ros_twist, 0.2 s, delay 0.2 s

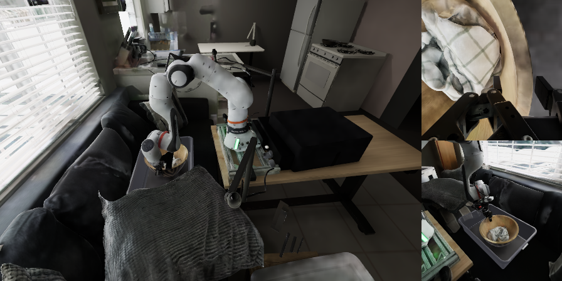R 481 -5 136, -4 -38 -92, 13 92 -38, 45. Camera 253 974 1078, -8 -80 -59, -99 10 0

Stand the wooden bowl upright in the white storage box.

twist: {linear: {x: 0.002, y: 0.002, z: -0.001}, angular: {x: 0.01, y: 0.00, z: -0.02}}
gripper: {position: 0.088}
